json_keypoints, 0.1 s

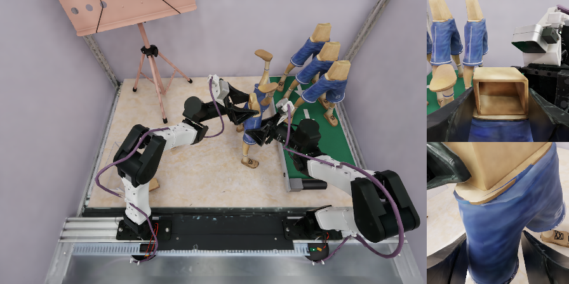R 325 -100 194, 60 80 -1, 77 -57 -29, 59. L 357 -92 285, 10 -94 32, -99 -10 0, 57. Camera -117 19 860, 50 3 -87, 0 -100 -4
{"right": {"points": [253.5, -196.0, 195.6, 294.7, -77.0, 205.6, 355.2, -122.1, 183.1]}, "left": {"points": [345.2, 21.1, 246.7, 318.5, -96.1, 284.4, 394.9, -88.3, 284.7]}}

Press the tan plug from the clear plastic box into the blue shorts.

{"right": {"points": [253.5, -196.0, 195.6, 310.5, -88.8, 199.8, 339.7, -110.6, 188.9]}, "left": {"points": [345.2, 21.1, 246.7, 311.9, -96.8, 284.4, 401.5, -87.6, 284.7]}}
